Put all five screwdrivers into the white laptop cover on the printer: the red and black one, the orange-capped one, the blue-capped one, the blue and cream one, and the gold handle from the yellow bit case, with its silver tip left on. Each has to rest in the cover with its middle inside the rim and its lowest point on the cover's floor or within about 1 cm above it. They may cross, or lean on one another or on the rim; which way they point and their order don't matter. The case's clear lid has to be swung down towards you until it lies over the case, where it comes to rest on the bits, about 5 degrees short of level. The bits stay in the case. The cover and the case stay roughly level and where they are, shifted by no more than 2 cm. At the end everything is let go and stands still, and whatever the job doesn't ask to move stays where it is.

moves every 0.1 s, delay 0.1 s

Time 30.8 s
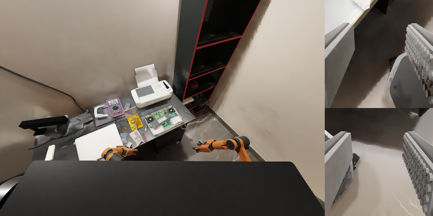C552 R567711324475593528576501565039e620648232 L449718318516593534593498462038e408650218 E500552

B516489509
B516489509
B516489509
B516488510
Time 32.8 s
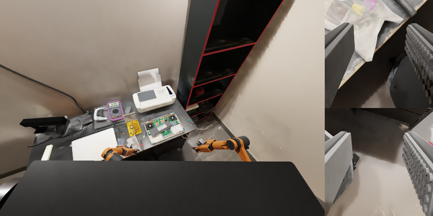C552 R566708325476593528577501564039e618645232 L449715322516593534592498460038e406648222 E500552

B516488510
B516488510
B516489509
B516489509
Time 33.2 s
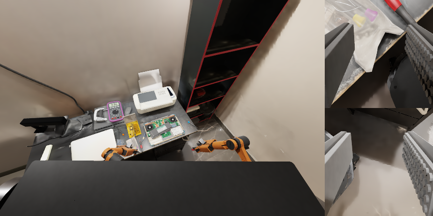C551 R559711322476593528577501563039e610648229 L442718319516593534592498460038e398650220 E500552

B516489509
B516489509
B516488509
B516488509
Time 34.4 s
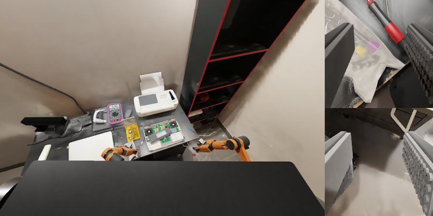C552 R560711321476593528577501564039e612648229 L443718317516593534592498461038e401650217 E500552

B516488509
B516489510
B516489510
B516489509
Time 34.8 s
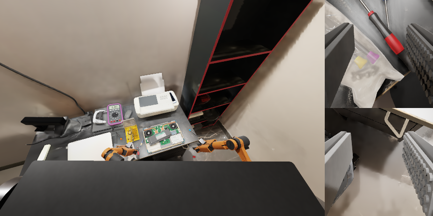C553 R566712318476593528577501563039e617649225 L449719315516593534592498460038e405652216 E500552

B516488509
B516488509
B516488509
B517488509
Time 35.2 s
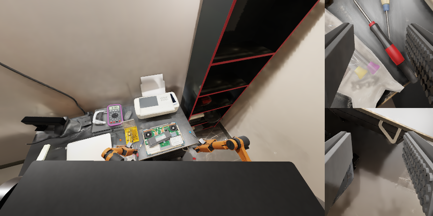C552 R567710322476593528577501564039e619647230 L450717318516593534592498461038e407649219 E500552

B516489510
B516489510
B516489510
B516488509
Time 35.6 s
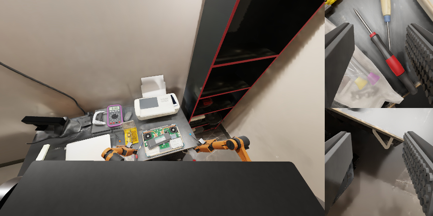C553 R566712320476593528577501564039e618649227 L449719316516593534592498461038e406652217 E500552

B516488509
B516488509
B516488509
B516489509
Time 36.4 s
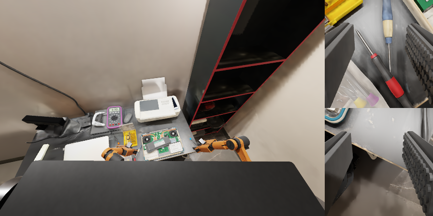C552 R565712322476593528577501564039e617649230 L447719318516593534592498461038e405651219 E500552

B516488509
B516488509
B516489510
B516489510
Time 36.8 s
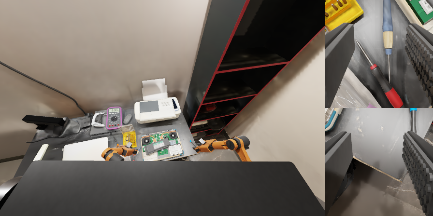C552 R563712322476593528577501564039e615649230 L446719318516593534592498461038e403651218 E500552

B516489510
B516488509
B516488509
B516488509
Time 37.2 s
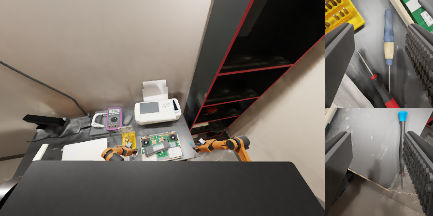C552 R565710322476593528577501564039e616647230 L447717319516593534592498461038e405650219 E500552

B516488509
B516488510
B512491507
B507494504
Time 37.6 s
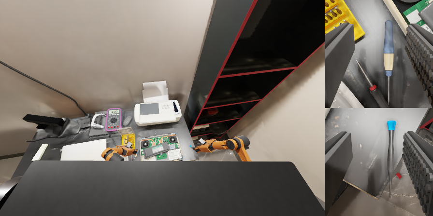C552 R567712322476593528577501564039e619649229 L450719318516593534592498461038e407652218 E500552

hold
hold
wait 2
R500501500 L501507496499500500500
L502513493498499501500
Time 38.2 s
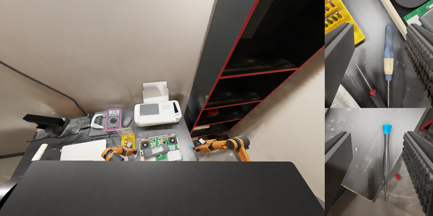C552 R567712321476593528577501564039e619649228 L450720317516593534592498460038e407652218 E500552

R500503500501499500500 L504525490496499503495
R501505501 L505534487495500503495
R502507502501500501500 L503529493496500502500
R502508502502499502500 L501523498497500502500
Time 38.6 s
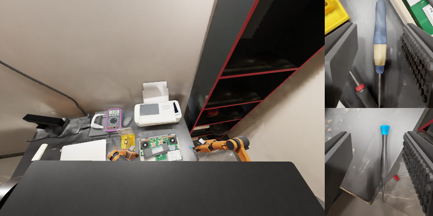C552 R567714322475592530577500564039e619649227 L451733312512595527592499461034e409652219 E500552

R502509501 L500515501
R502510501 L500511501
R502509500 L500505500500500500466
R502508500499499499500 L500501500500500500466
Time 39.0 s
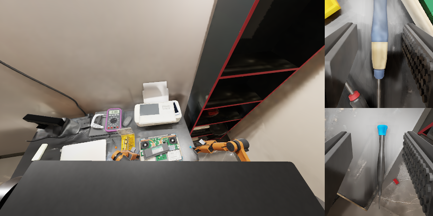C552 R568718322474592530576500565039e620649226 L452738312511596526592500461020e410652220 E500552

R501507500 L500500500500500500480
R501506500 L500500500500500500489
R501505499499500499500 L500501500500500500489e494500502
R500504499 L500500500500500500489e494500503
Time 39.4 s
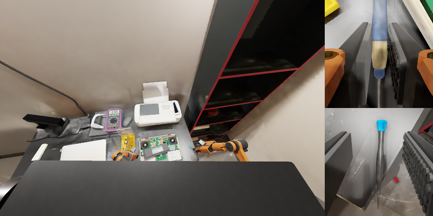C552 R569721321475593529576500565039e620649226 L452738313511596526592500461011e410652220 E500552

R500503500 L500491500
L500484500
L501474500
L501466499
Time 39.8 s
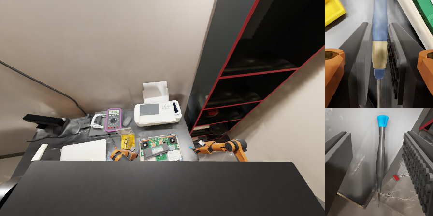C552 R569721321475593528576500565039e620649227 L451731313511596527592500461011e409652221 E500552

L500475500
L500485500
L500493500
hold
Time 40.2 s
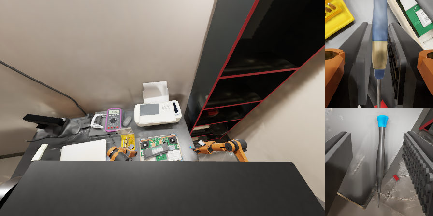C552 R569721321475593528576500565039e620649227 L451723313511596527592500461011e410652221 E500552

hold
hold
hold
hold
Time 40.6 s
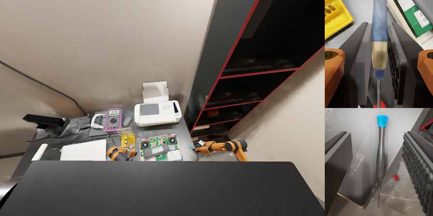C552 R569721321475593528576500565039e620649227 L452723313512596527592500461011e411652222 E500552

hold
L504496507500499499490
L508492514500498499490
L517484529501496499490
L523477541501494498490
L527472549501494498490e520500553
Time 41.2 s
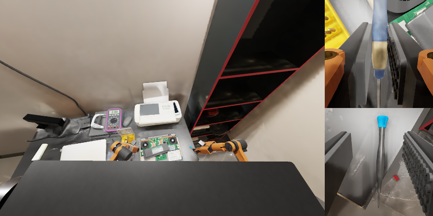C552 R569721321475593528576500565039e620649227 L458716324512595528594498466011e417652233 E500552

L528472551501494498490e516496559
L528471553502494498490
L529471552501494498490
L530474553501494498490e514484559
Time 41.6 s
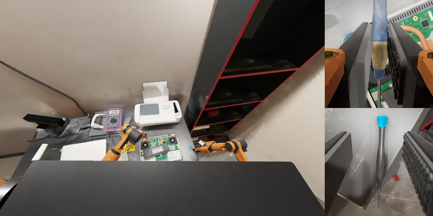C552 R569721321475593528576500565039e620649227 L470705346512595530597496476011e426649255 E500552

L530477554501494498490e507480561
L529481555501495498490
L531484556502494498490
L532492556502494498490e514467553
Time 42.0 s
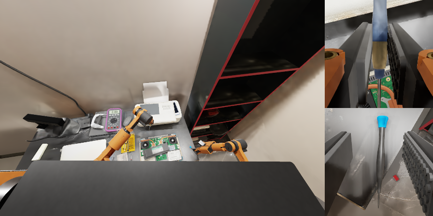C552 R569721321475593528576500565039e620649227 L483698368512594532599493486011e434639279 E500552

L532497556501494497490e510461555
L527503553501495498490
L527505548502495498490
L516514528501497499490e509467531
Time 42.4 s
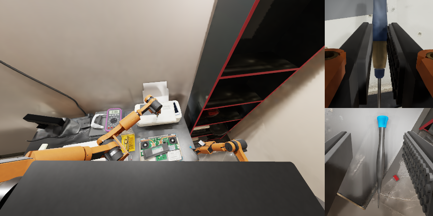C552 R569721321475593528576500565039e620649226 L496700391512593534599490495010e440625297 E500552

L507520511e498481520
L499518505
L500511501
L501505500500500500518
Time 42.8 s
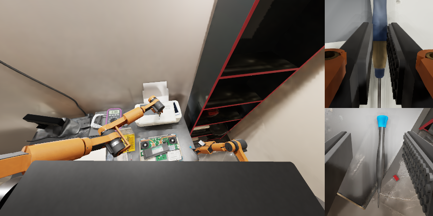C552 R569721321475593528576500565039e620649227 L498707393512593534599489495010e442617304 E500552

L500501500500500500518e493494508
L500499501500500500516e492495508
L498500501
hold
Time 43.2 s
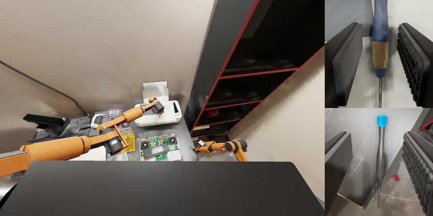C552 R569721321475593528576500565039e620649227 L498707394512593534599489495027e440617305 E500552

hold
hold
hold
hold
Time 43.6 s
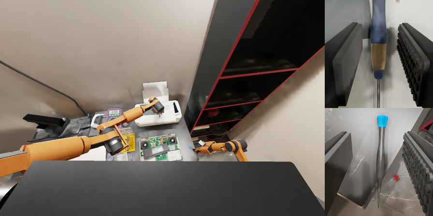C552 R569721321475593528576500565039e620649227 L498707394512593534599489495027e440616305 E500552

hold
R502507498499501499500 L499491500500499501500
R504513496498502499500 L499482500500498501500
R505523495496503498500 L478479492500495501500
R507532495495504496500 L456480484500493501500e452527492
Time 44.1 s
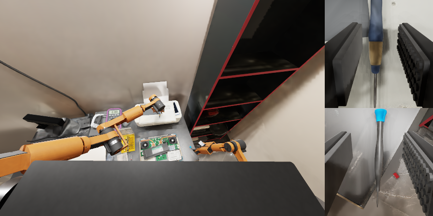C552 R571727320478594526577501563039e618649227 L496698393510593536599489498027e435619304 E500552

R503527497497503497500 L442489477500492502500e443528489
R500521500498502499500 L437491477500492502500
R500515500 L437492476500491502500
R500510501 L438491476500491502500
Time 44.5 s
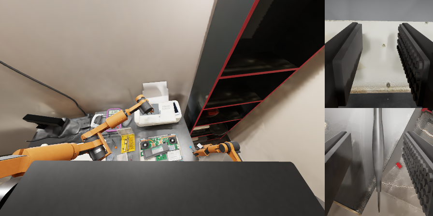C552 R572737319481596523580501560039e616650228 L470693383503593537599492512027e415630298 E500552

R500505500500500500462 L438491476500492502505
R500500500500500500462 L438491477500492502505
R500500500500500500474 L438491477500492502505
R500500500500500500492 L439491476501491502500e468512473
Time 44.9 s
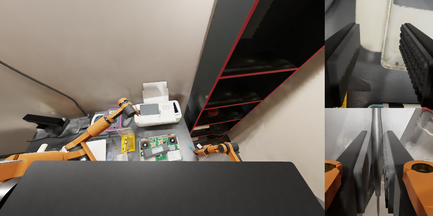C552 R572739319481596523580501560009e615650228 L443689374497593537597494524031e397636288 E500552

R500500500500500500492 L439491476501491502500e470510472
R499500500500500500492 L439491476500492502500
R500492500 L438491476500492502500
R500483500 L439492475500491502500
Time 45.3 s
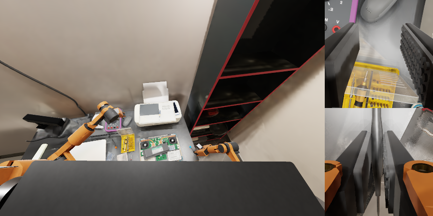C552 R571737319481596523579501561009e616650228 L416684364489592537593496536031e383639276 E500552

R500474500 L441500473500491502500
R500467500 L443508471500492502500e474505460
R500475500 L460528470500492502505e489511455
R500485500 L479545471500491501505
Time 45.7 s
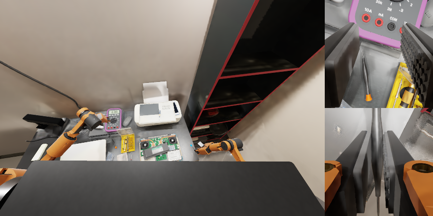C552 R571725319481596523579501561009e617650229 L393688352482592536587498549033e373641262 E500552

R501493500 L498555475499492501500
R500498500 L511559480500492502500
L514552484500494501500
L511543488499496500500
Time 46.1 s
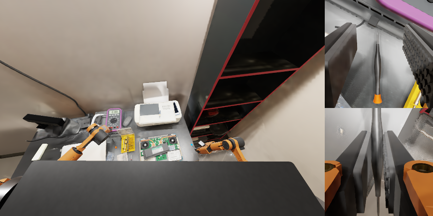C552 R572724319481596523579501561009e617650229 L396713342476592533581500559035e378646249 E500552

L507529493498498499500
L504517497497500498500e509503498
L501508498e506502499
hold
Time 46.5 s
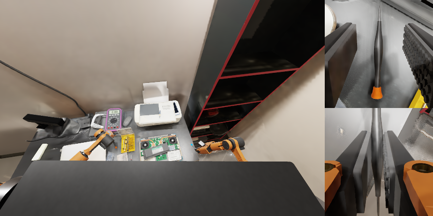C552 R572724319481596523579501561009e617650229 L397721340477593529580501560035e382648247 E500552

hold
hold
R497496507500501500492
R493493513500502500492
R484484528501504500492
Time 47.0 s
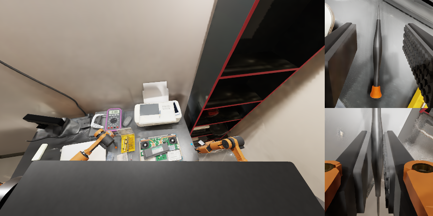C552 R570722322482596523580501560009e614650234 L397721340477593529580501560035e383648246 E500552

R477477540501506500492
R472473547502507501492
R472472549502507501492
R471472550501507500492
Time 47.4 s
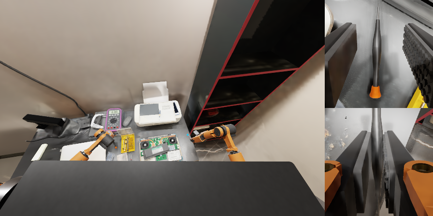C552 R560711340484595526586501550009e603650250 L397721340477593529580501560035e383648246 E500552

R470472550501507500492
R467474550502507501492
R466478550502507501492
R464482550502506500492
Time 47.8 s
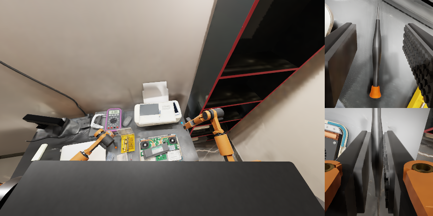C552 R547702361487595529592501540009e588645270 L397721340477593529580501560035e383648246 E500552

R462485549502507500492
R459491547501507501492
R457495547501506501492
R460500542502506500492
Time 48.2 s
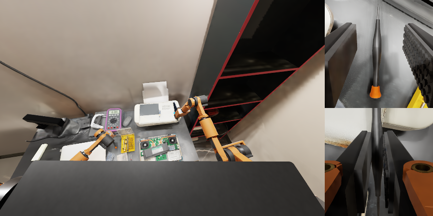C552 R530699382490594532596501529009e574634287 L397721340477593529580501560035e383648246 E500552

R463504538502505500492
R478513522
R492519508
R498518502
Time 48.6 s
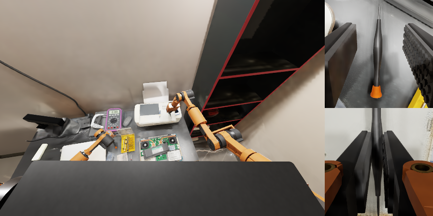C552 R520704392491594534597500525008e565624296 L397721340477593529580501560035e383648246 E500552

R500512500
R500505500500500500518
R500501500500500500518e505499504
R500499500500500500516e505500503
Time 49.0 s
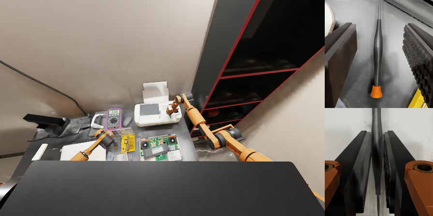C552 R519707392491594534597501525021e565623297 L397721340477593529580501560035e383648246 E500552

R501499501500500500505
hold
hold
hold
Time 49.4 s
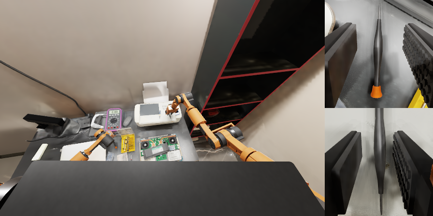C552 R520707392491594534597501525024e566623297 L397721340477593529580501560035e383648246 E500552

hold
R500496500 L501506499
R500492500 L502512498499500499500
R503485495 L502522497497500498500
R505479490 L502531496496501497500
